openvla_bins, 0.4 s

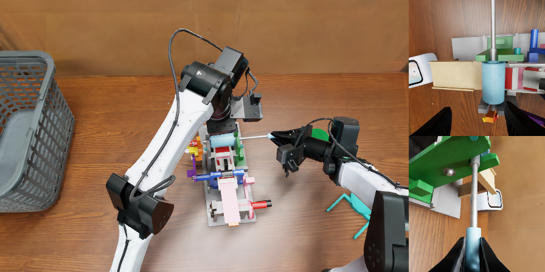R 206 2 818, -76 -29 58, -6 -86 -51, 13. L 50 -37 738, 18 23 96, 11 96 -25, 49. Camera 866, -1 -48 -88

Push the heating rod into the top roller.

124 128 128 128 128 128 0 128 128 128 128 128 128 125
